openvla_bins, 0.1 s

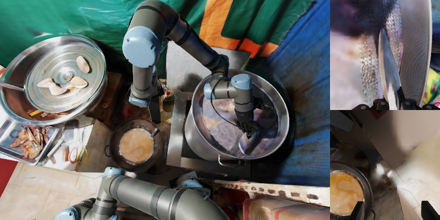R -315 461 805, 1 36 93, -71 66 -25, 76. L 412 128 807, 35 80 49, 40 34 -85, 11. Camera 1749, 0 -36 -93

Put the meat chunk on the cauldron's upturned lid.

128 128 128 128 128 128 222 116 122 116 128 130 133 1
